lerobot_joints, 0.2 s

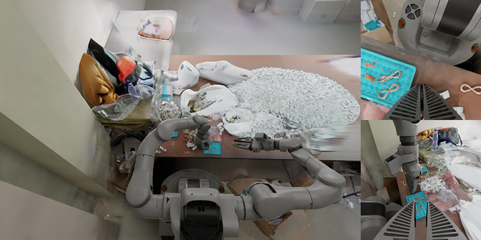R joints 65 -88 -174 -88 63 25 54, 461 -273 174, 32 81 -49, 93 -37 0, 23. L joints -25 -1 130 -64 -16 -13 -57, 494 -51 14, 0 0 -100, -30 95 0, 2. Camera -131 50 1296, 57 3 -82, 2 -100 -3
{"right_j1.pos": 64.9, "right_j2.pos": -87.7, "right_j3.pos": -173.6, "right_j4.pos": -87.9, "right_j5.pos": 62.9, "right_j6.pos": 24.6, "right_j7.pos": 54.0, "right_grip.pos": 20, "left_j1.pos": -24.8, "left_j2.pos": -1.2, "left_j3.pos": 129.6, "left_j4.pos": -64.2, "left_j5.pos": -15.9, "left_j6.pos": -13.1, "left_j7.pos": -56.8, "left_grip.pos": 2}

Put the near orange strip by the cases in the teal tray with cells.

{"right_j1.pos": 64.9, "right_j2.pos": -87.7, "right_j3.pos": -173.6, "right_j4.pos": -87.9, "right_j5.pos": 62.9, "right_j6.pos": 24.6, "right_j7.pos": 54.0, "right_grip.pos": 21, "left_j1.pos": -26.6, "left_j2.pos": 0.1, "left_j3.pos": 129.4, "left_j4.pos": -66.9, "left_j5.pos": -16.4, "left_j6.pos": -12.2, "left_j7.pos": -57.0, "left_grip.pos": 0}
